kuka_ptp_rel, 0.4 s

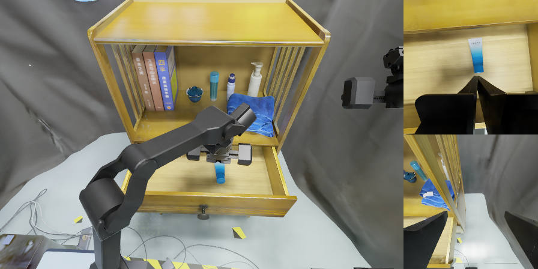R joints 1 80 108 -68 0 1, 348 -299 448, 77 1 -64, 1 -100 0, 86. L joints -44 110 99 -63 -14 -38, 334 34 209, 36 -2 -93, -7 -100 -1, 0. Camera -45 71 719, 69 3 -72, 4 -100 0

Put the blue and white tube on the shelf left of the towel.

L: PTP_REL {A1 -2.08, A2 1.12, A3 -9.18, A4 12.10, A5 -4.18, A6 -3.61}
L: GRIP(43.5)
